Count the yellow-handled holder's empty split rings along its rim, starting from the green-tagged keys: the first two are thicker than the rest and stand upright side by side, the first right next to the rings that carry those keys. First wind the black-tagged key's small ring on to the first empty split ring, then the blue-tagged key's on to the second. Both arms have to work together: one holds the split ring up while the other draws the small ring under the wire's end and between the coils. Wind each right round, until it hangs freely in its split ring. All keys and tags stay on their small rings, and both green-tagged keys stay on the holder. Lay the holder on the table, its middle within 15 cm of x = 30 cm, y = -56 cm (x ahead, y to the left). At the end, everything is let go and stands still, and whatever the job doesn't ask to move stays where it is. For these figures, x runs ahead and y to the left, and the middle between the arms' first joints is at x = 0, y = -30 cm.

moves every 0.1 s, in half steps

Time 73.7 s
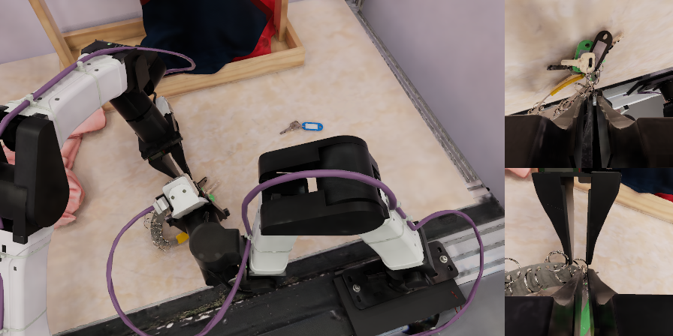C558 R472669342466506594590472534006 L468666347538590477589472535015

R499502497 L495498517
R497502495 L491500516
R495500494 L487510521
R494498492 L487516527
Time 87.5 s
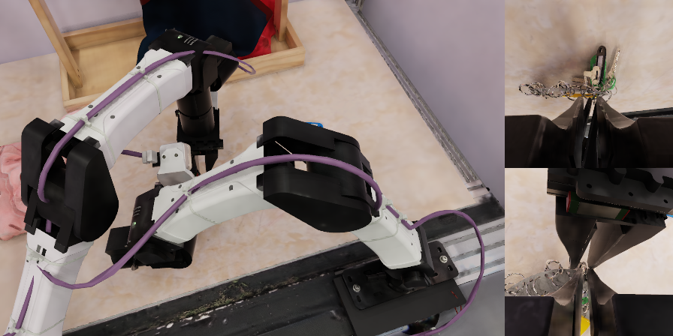C558 R478667343514531594597475494006 L478665348496600495600504505015

L505512497
L505514497
L505514497
L505512497
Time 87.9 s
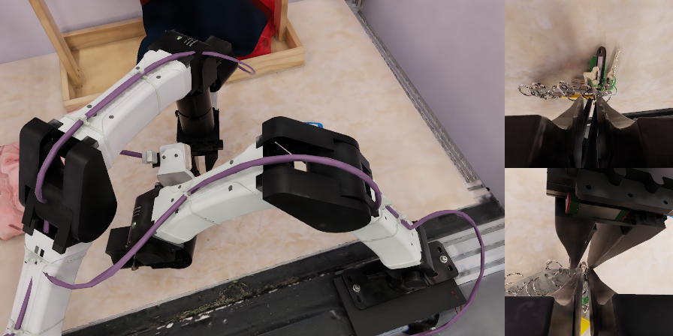C558 R478667343514530594597475494006 L478665348496600496600504505015

L505512497
L505512497
L505512497
L505510497
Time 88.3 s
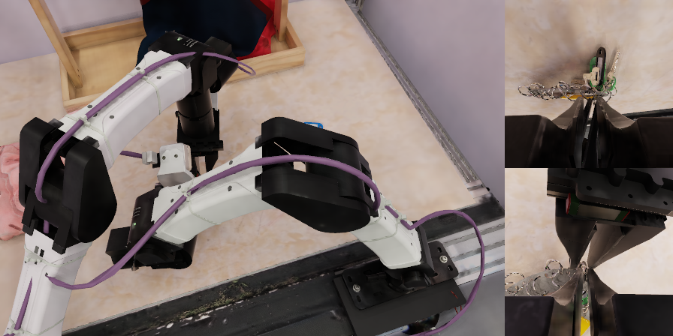C558 R478667343514531594596474494006 L478665348496600496600504505015

R497496501 L505508497
R497494501 L505508497
R497494501 L504506499
R497494501 L504506499
R497494501 L504506499
R497494503 L503506499
R497494501 L503506499
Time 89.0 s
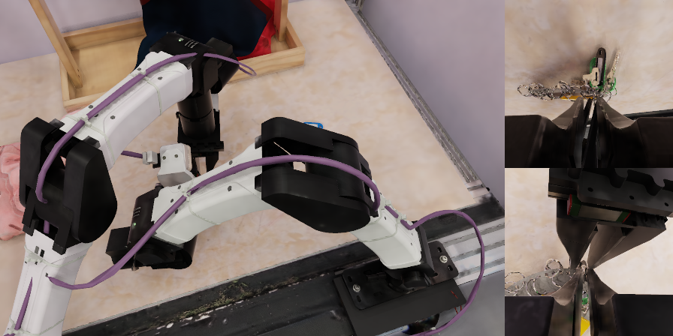C558 R479668343514531594596474494006 L478665347496600496600504505015

R497494501 L503506499
R497494501 L503506499
R497494503 L503504499
R497494503 L502498501
R497494501 L502492501
R497494501 L502490501
R497494501 L503488503
R497496501503500503495 L501484503
R497500497507502504495 L499484504
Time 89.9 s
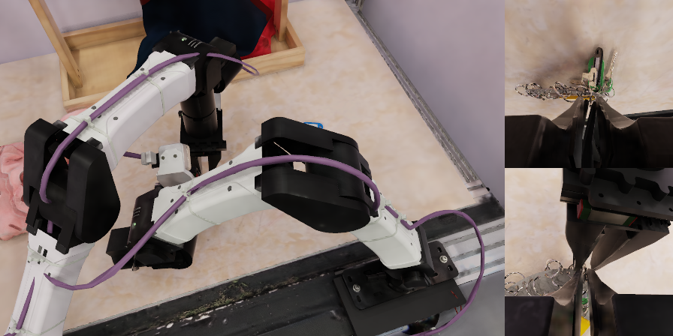C558 R479666343514529595596473494006 L479665348496600496600505505015

R497502497511502504495 L497486503
R497504495515502505495 L496488501
R498510493516500501495 L494490498
R503512490511500499495 L493490496
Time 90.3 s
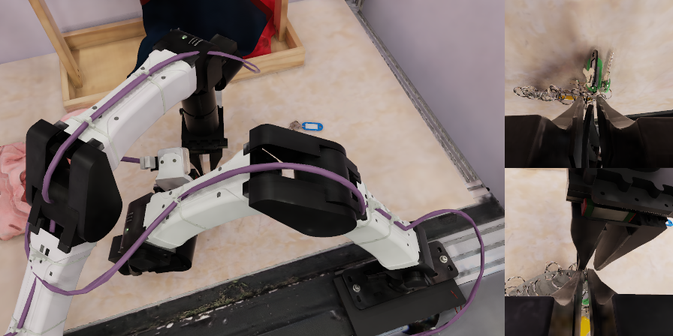C558 R478665344514521597597475492006 L480665349496600498600504505015

R503512490 L493490496
R502510492 L493490496
R502512492 L493492496
R502516492 L493496496
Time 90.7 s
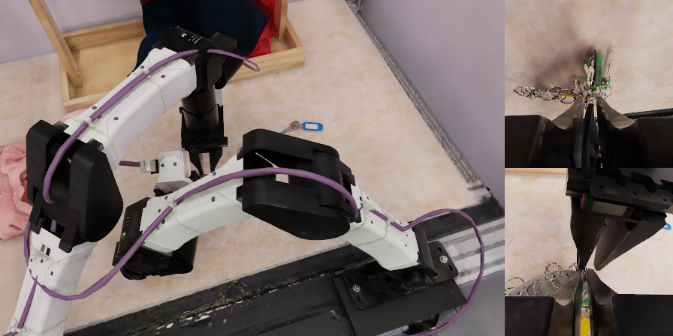C558 R478665344513519597597476491006 L480664349496600497600504505015

R502518492 L495498496
R502516492 L495498496
R504512495 L496500499
R503506497
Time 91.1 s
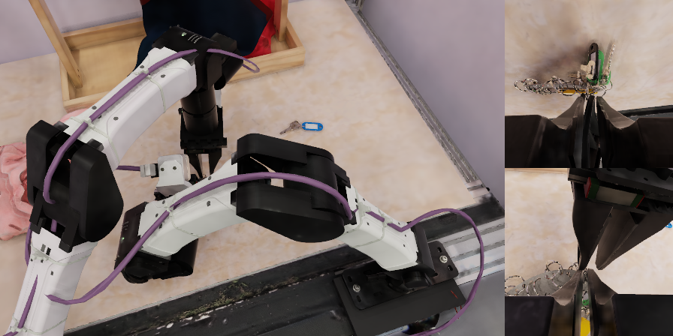C558 R478666343513518597597476491006 L480663347496600495600504505015

R503504497 L499502504
R503504497 L501502504
R503504497 L501502504
R503502497 L501502504
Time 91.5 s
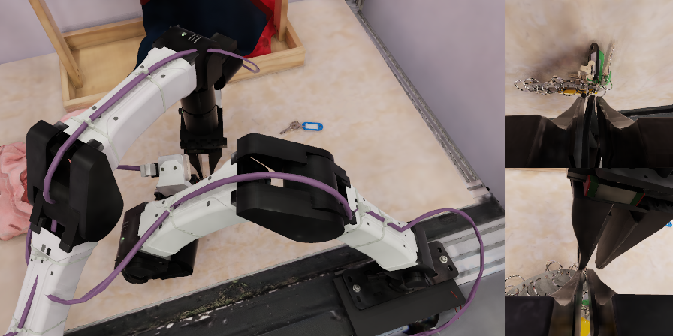C558 R478667343514519597597476491006 L480663347496600495600504505015

L501502504
L501502504
L501502504
hold
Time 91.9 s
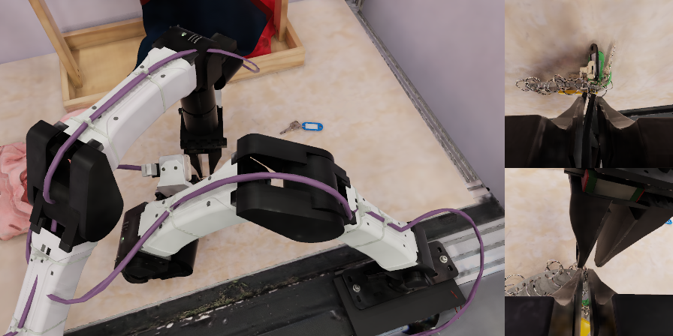C558 R478667343514520597596475491006 L480663347496600495600504504015

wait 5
L496502505
L493502508
L493502510
L494502511
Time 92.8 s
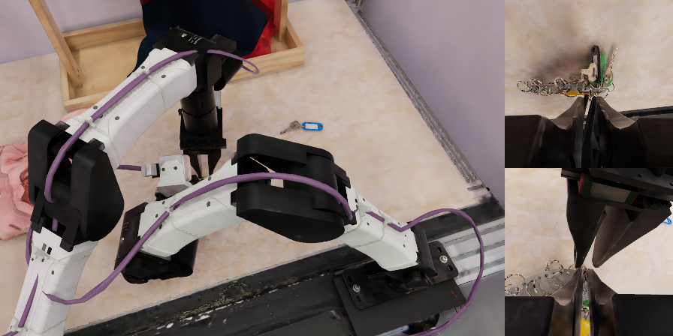C558 R478667343514520597596475491006 L479664348495600494600505504015

L495500509
L498500508
L499504508
L498510506
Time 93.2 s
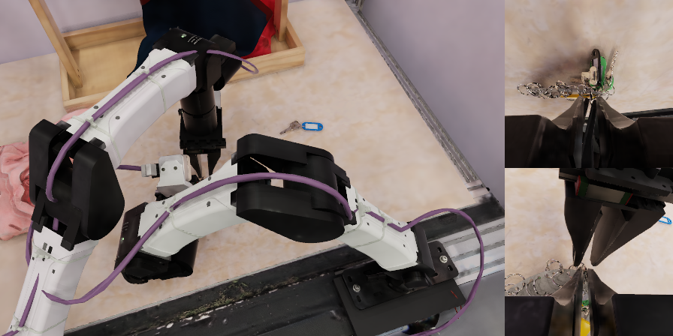C558 R478667343514520597596475491006 L479665348496600495600505504015

L497516503
L496520501
L497510503
L498498506
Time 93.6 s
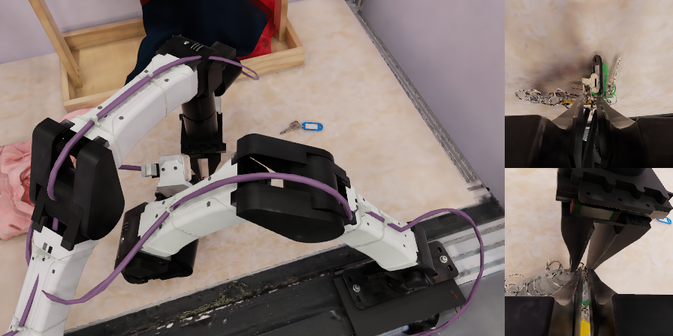C558 R478667343514520597596475491006 L479668348495600494600505504015

L498494506
L498494506
L498494506
L498494506
L499494504
L499492502
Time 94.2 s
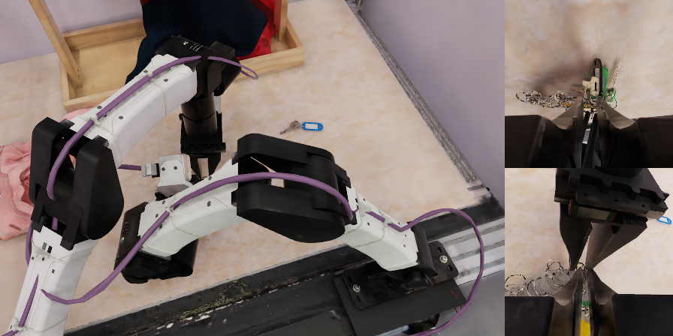C558 R478667342514520597596475491006 L479669349495600495600505504015

L500490500
L501488498
L501488498
L501488498
L501488498
L501490498
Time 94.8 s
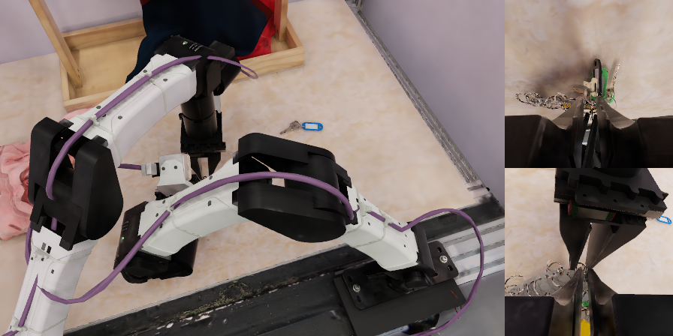C558 R478667342514520597597476491006 L479668349496600495600504504015

L501492498
L501496498
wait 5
L501496498
L501492498
L502492494
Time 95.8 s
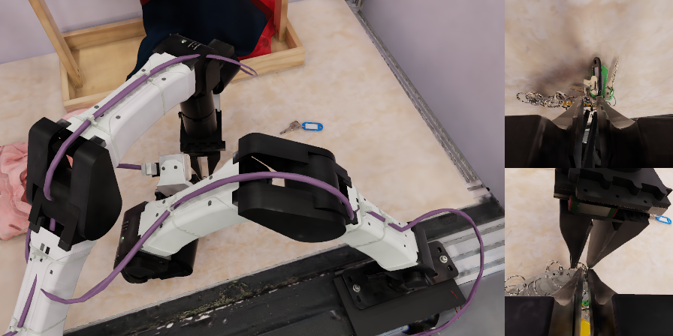C558 R478667342514520597597476491006 L479668349496600496600504504015

L504490493
L504492493
L502494492
L502498492
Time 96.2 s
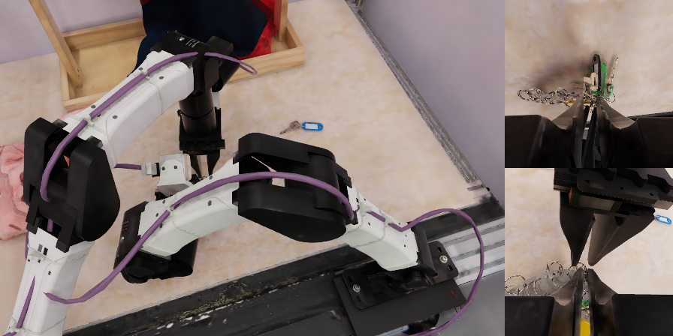C558 R478667342514520597597476491006 L479666349497600497600503504015

L501502492
L501504492
L501504492
L502504492
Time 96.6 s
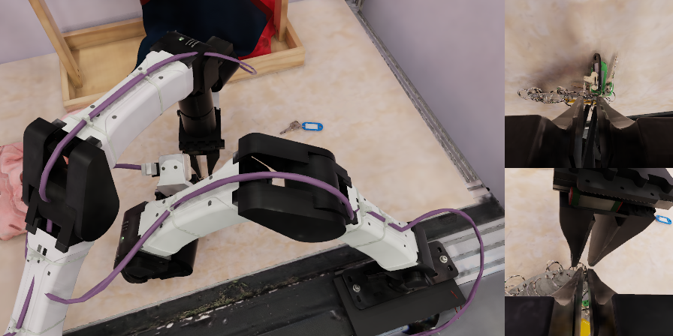C558 R478667343514520597597476491006 L479666349497600497600504505015

L502504494
L502504494
L503502497
hold
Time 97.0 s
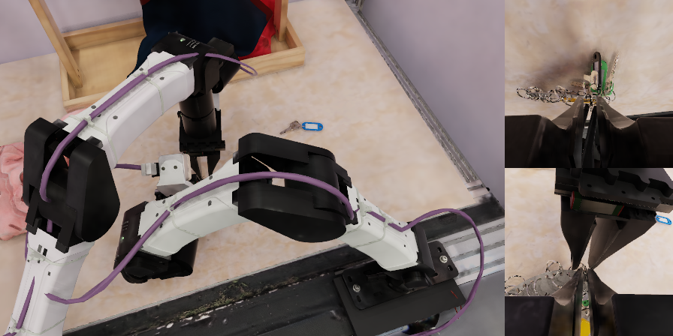C558 R478667343514520597597476491006 L479666348496600496600504505015

hold
hold
hold
hold
L499502502500502500484
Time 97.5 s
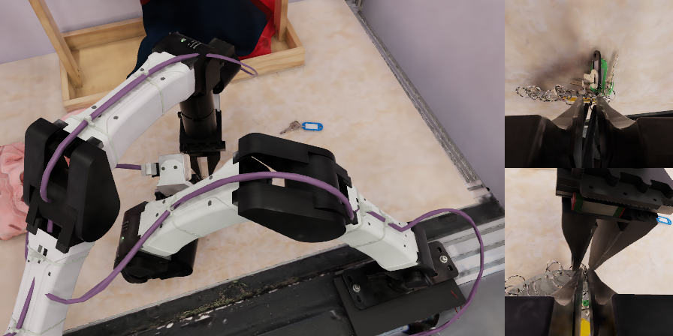C558 R478667343514520597597476491006 L479666348496600496600504505012

L499502502500502500484
L499502502500502500491
L499502502500502500495
L499502502500502500495
L499502502500502500495
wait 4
R500502500500500500514
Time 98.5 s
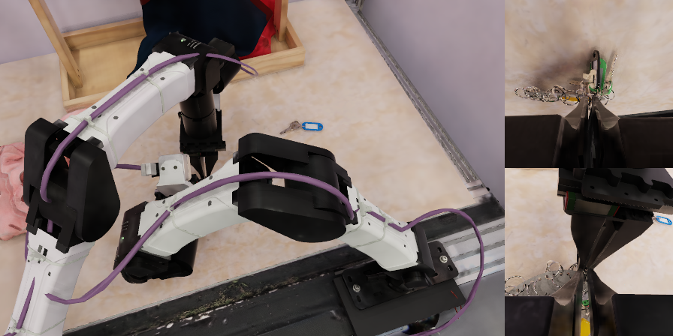C558 R478666343514520597597476491006 L479666348496600496600504504006

R500502500500500500508
R500502500500500500506
R502504501
R503504499 L498504499
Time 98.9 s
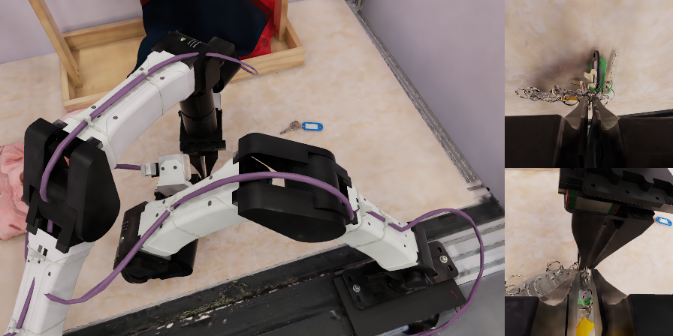C558 R478666343514520597597476491014 L479666348497600496600503504006

R503504499 L498504499
hold
R502502492 L498504499
R501500484 L498504499
R506492468497496501500
R509484457495490503500
R523476455493478508500
